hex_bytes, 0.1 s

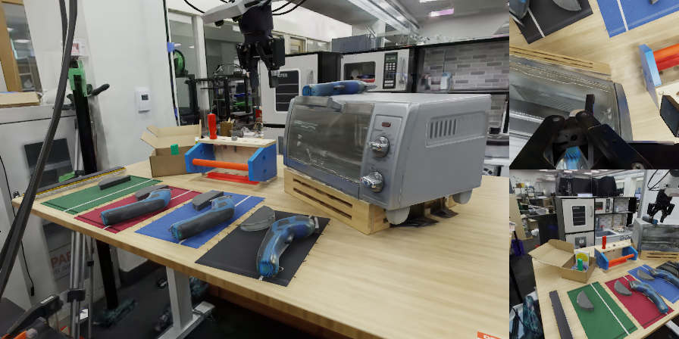R 21 20 784, 8 99 9, -63 -2 78, 62. Camera 305, -1 28 96, 100 5 0

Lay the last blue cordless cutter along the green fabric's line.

75B7C17BD80080080042C
